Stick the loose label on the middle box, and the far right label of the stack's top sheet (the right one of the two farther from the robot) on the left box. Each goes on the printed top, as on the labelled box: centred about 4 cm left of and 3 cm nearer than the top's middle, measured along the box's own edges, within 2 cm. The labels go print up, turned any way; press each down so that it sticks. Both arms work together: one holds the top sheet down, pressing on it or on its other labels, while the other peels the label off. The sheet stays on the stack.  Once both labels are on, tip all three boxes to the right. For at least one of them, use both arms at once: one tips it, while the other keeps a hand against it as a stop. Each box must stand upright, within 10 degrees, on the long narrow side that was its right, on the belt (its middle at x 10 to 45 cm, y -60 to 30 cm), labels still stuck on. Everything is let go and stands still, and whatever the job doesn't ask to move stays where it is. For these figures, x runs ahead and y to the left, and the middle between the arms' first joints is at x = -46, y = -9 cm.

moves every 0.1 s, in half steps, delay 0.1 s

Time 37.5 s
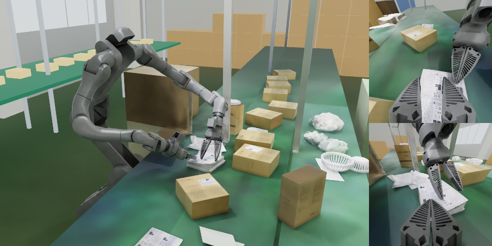C520 R512711688565553555564500423000e372650650 L529708678476572435410508542073e498613794

R493508494
R495508495
R495506497
R495506497
R495506497
R497506497 L500502500
R497506497 L500504500
R497506497 L500506500
R497506497 L498506500
R497506497 L499506498
R497506497 L498506500
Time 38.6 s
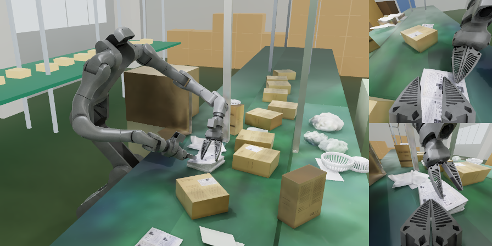C520 R512711688565553555564500423000e372650650 L529709678476572435410508542073e498613794

R497506497 L498506500
R497506497 L498506500
R497506497 L498506500
R497506497 L498506500e505492497
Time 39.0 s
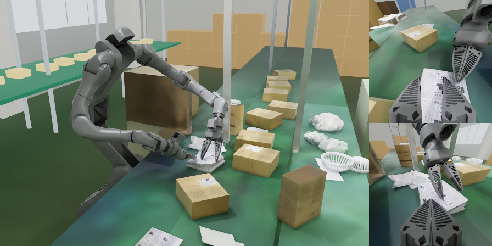C520 R512711688565553555564500423000e372650650 L529709678476572434410508542073e498614794

R497506497 L498508501e505492497
R497506497 L500500500
R497506497
R497506497
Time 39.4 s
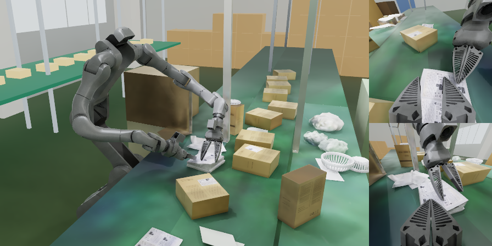C520 R512711688565553555564500423000e372650650 L529710678476572434410508542073e499613793

R497506497
R497506497
R497506497 L498502501
R497506497 L499504504
R497506497 L500504502
R497506497 L502504500
R497506497 L505504497500500502495
R497506497 L505504495500500500495
R497506497 L510504494500498500495
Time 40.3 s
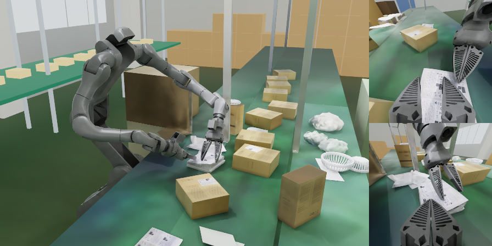C520 R512711688565553555564500423000e372650650 L530710677475571434410507542071e499613792

R497506497 L513504495500498498495
R497506497 L513504495500498498495
R496506499 L513504495502500499495
R496506499 L515504495502500499495
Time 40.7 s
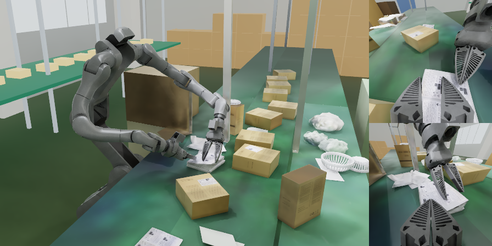C520 R512711688565553555564500423000e372650650 L530710676475571434410507542064e499613790

R498506500 L515502495500500498495
R498504500 L510504500500500498495
R496504499 L508504502500500498495
R496506499 L505506503500498498495
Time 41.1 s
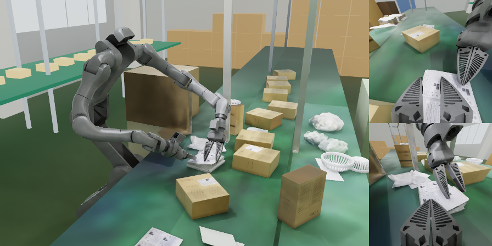C520 R512711688565553555564500423000e372650650 L532710675475571434410507542058e500612788

R498506500 L505506503502498499495
R499504498 L505506503502500499495e504492499
R499504498 L505506503502500499495
R498506500 L507504506500498498508
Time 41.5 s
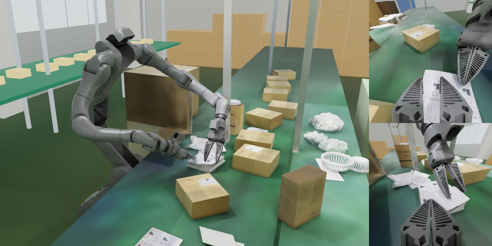C520 R512711688565553555564500423000e372650650 L532710675475571435410507542056e500612788

R498506500 L505504505
R499504498 L505506505
R499504498 L503506505
R498506500 L503506503
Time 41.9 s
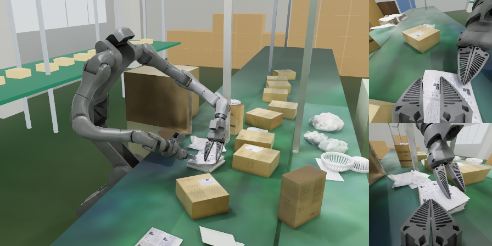C520 R512711688565553555564500423000e372650650 L532710675475571434410508542056e500611789

R498506500 L503506503
R499504498 L503506503
R499504498 L503506505
R498506500 L503496505
R498506500 L503486503
R499504498 L509472498
R499504498 L512462493500496502500
R498506500 L521448482501488504500
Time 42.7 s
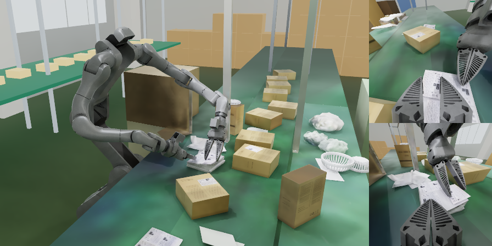C520 R512711688565553555564500423000e372650650 L533706675476572434409507541056e501610790

R498506500 L529442474503484507500
R499506498 L531446474503484505500
R499506498 L542452479501478504500
R499506498 L555454482499470504500
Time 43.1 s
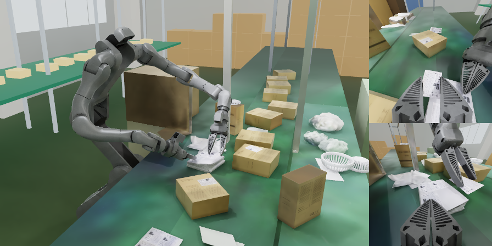C520 R512711688565553555564500423000e372650650 L538696671480572433405503531056e502607790

R499506498 L545470492501476504500
R505494503 L549482503501474502500
R510484509 L566484507500466500500
R503466503 L570490516498460500500
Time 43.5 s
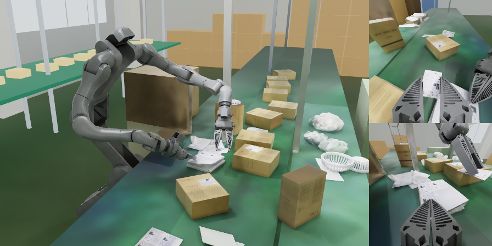C520 R512711688565554554564501423000e372650650 L549690669493572431401501512056e502606792

R495448495 L567500520498460501500
R481444475500502498500 L559506522500466502500
R471448465500504500500 L551506518501470502500
R471456467500504502500 L540502511500474502500
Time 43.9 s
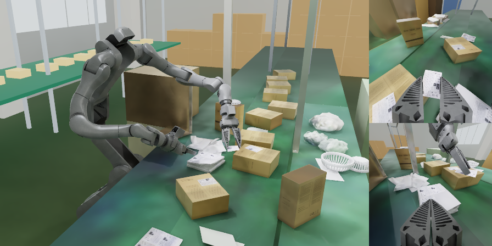C520 R511701684566553553563499422000e370648648 L563688673511571430401501485056e500608795

R473474459502508500500 L537502511500476502500
R474486443502512500500 L536502512500476500500
R473492438502512500500 L538500513498476500500
R483492465502508500500 L519504508498484501500
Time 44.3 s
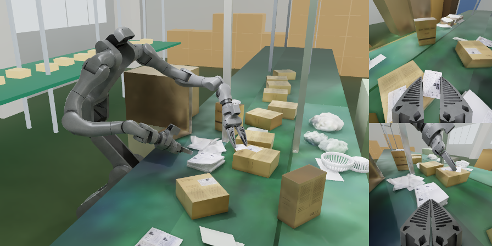C520 R506696672569554548557500418000e363645646 L573688676524570433405501468056e499611796

R485494466502508499500 L518506512500484502500
R484490447502512499500 L529502517500478500500
R480490436502514499500 L532502520500476500500
R486494464502508499500 L514506509500486502500
